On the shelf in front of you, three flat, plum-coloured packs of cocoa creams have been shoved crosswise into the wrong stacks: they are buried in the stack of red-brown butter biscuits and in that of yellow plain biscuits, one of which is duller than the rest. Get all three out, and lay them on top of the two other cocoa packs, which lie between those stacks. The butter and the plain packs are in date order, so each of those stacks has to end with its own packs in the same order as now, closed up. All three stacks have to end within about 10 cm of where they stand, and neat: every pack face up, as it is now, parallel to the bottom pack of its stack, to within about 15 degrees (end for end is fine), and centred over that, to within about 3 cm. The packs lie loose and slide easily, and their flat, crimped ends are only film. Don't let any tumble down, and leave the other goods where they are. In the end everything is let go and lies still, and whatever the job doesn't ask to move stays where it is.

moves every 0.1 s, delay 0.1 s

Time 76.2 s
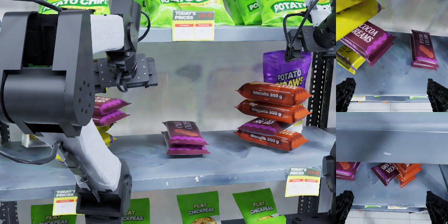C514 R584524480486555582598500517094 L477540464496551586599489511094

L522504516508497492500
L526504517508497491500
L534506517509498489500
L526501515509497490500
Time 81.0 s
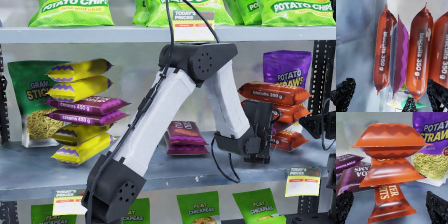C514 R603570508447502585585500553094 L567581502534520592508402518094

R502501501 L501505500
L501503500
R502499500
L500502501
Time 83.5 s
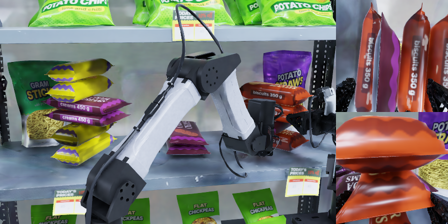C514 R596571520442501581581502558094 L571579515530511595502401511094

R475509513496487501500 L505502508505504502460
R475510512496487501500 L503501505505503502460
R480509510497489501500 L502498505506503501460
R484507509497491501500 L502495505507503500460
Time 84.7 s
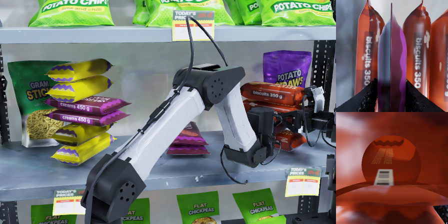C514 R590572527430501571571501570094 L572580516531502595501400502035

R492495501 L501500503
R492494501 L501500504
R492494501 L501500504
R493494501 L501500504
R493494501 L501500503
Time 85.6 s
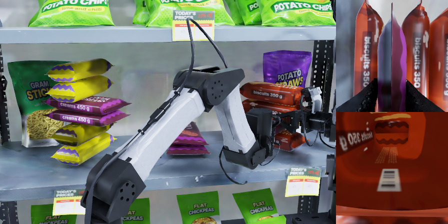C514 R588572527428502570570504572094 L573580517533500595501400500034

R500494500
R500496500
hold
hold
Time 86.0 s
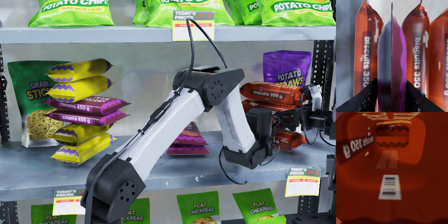C514 R588571527428501570570502572094 L573580517533500594501400500034

hold
R500500500501500500460
R500500500501500500460
R500500499501500500460
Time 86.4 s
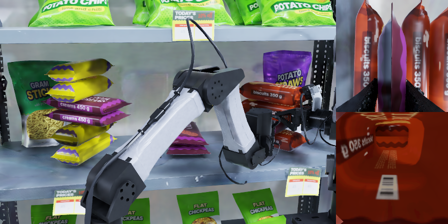C514 R588571527429501570570502571084 L573580517533500594501400500034

R500500499501500500460
R500495500501500500460
R499489500502500499490
R500483500 L500495500500500499490
R500476499 L500490500
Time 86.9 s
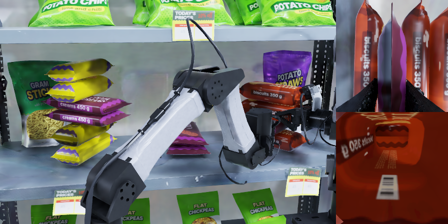C514 R588571527429502570570502571084 L573580517533500594501400500034

R500472499 L500486500
R499468499504500499490 L500482500
R499470499506500498490 L500482500
R500472500508500497490 L500482500
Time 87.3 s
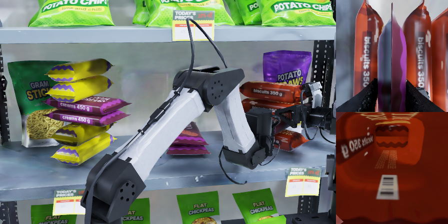C514 R588569527429504570570508571084 L573580517533500594501400500034

R500473500509500496490 L500482500
R500473500510500496490 L500482500
R500473500510500496490 L500483500
R500473500510500496490 L500485499
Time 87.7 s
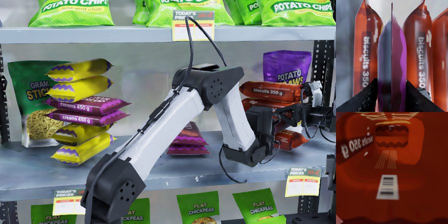C514 R588569527429504570570509571084 L573579517533503594502400502034

R500474500510500496490 L499486499503500497490
R500477500510500496490 L499487499504500496490
R500484500508500497490 L500488499504500496490
R500492500506500498490 L500488499504500496490
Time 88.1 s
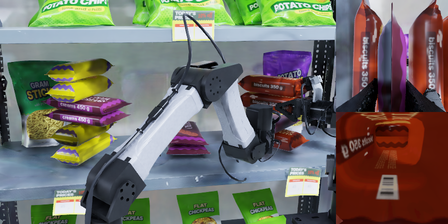C514 R588564527429502570570503571084 L573579517533504594503400503034

R500497500503500499490 L500488499504500496490
L500488499504500496490
L500488500503500496490
R501502501 L500488500503500497490
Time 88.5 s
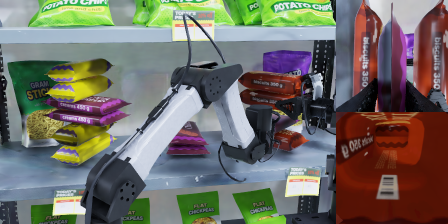C514 R588562527428501570570499572084 L572579517533503594503400502034

R501502501 L501488500503500497490
R501503501 L501488501503500497490
R501503501 L501488501503500497490
R501502501 L501488501503500497490
R501502501 L494483491505497495490
R501502501 L488478481507494493490
R501502501 L478480474506491493490
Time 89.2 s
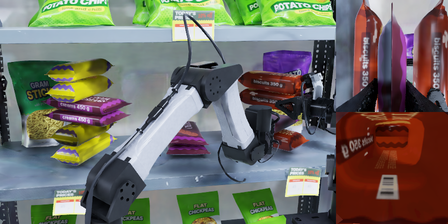C514 R588562527428500570570500572084 L570579515533502594502400502034

R500502501 L472480474505489494490
R500502501 L468482474505488494490
R500502501 L463484475504487495490
R501502501 L459488476503486496490
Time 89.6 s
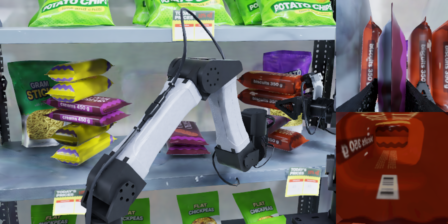C514 R588562527428500570570500572084 L562578507525500597500400500034

R500502501 L458492476501485498490
R500502501 L471493484501488498490
R500502501 L472495483501488498490
R500502501 L470498481500489499490
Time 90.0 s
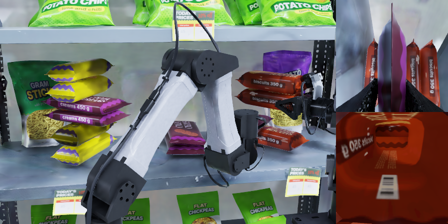C514 R588562527428500570570500572084 L551576501514499599499400499034

R500512501 L465502478499488501490
R500521501 L463502480498486502490
R499535497498500501490 L466500485499486502490
R497548493496500502490 L468498487499487501490
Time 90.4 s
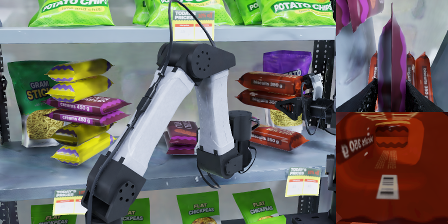C514 R588565527428501570570500572084 L540576495504501600501400501034

R497542492496500502490 L477497490500490500490
R498534496499500501490 L474497495500489500490
R501524501 L469498499500487501490
R501526502501500500490 L468502499498487503490
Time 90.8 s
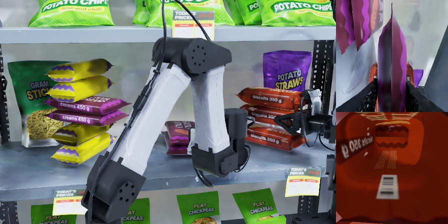C514 R588576526428502570570506572084 L534574493497501600501400501034

R500529501499500501490 L466505500497486505490
R501533498493501503490 L468506502496486505490
R500542493486502506490 L472508502496487505490
R500541493484502506490 L479504506497488503490
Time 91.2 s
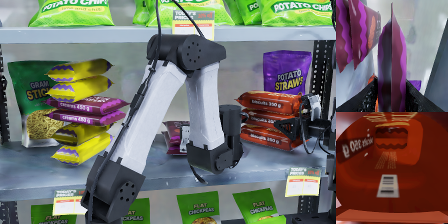C514 R588578527428501570570502572084 L526571495485500599500400500034

R500541493484502506490 L483502510498488502490
R500541493484502506490 L485508512497488503490
R500541493484502507490 L486515513496489504490
R500541493484502507490 L487519512495489505490
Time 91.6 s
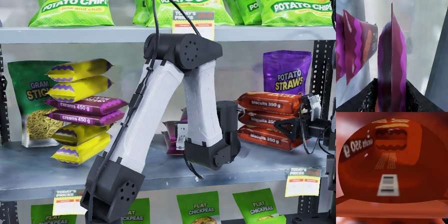C514 R588578527428501570570501572084 L522569497476498597497400497034

R500541493484502507490 L487523511494490506490
R500540493483502507490 L489525512494490506490
R500539493482501507490 L490528513493491507490
R500524497489501505514 L493532512492492507490
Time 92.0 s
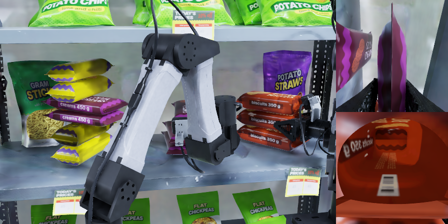C514 R588578526428500570570499572084 L518566500468496595495400494034

R500508501496500502511 L495534511492494507490
R499504502497500501510 L498535509491495507490
R500502502 L500533508491497507490
R500501502499499500500 L500531508492497507490
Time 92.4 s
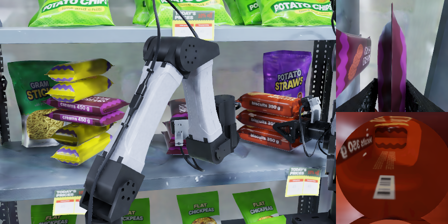C514 R588579526429500570570500571093 L517566502464496593494400493034

R503498495 L501531507492498507490
R505496489501497499500 L501533506491498507490
R509496483501497499500 L501533504491498507490
R513496477500496499500 L501533504491498507490
